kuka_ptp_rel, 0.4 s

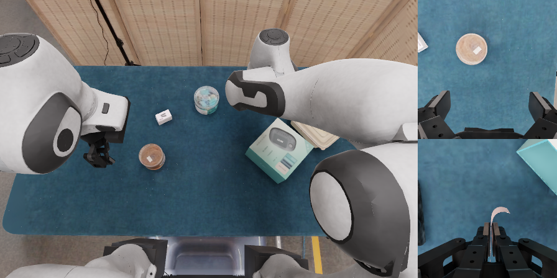R joints 6 22 6 -119 -4 141 56, 576 -136 104, 0 -1 -100, -100 -6 0, 3. L joints -1 -41 1 -154 0 112 44, 325 248 302, -2 -1 -100, -100 -1 2, 85. Camera 146 -2 849, 35 2 -94, 6 -100 1

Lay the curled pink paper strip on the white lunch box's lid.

R: PTP_REL {A1 0.00, A2 -0.14, A3 0.05, A4 -0.06, A5 -0.02, A6 -0.04, A7 0.06}
R: GRIP(0.1)
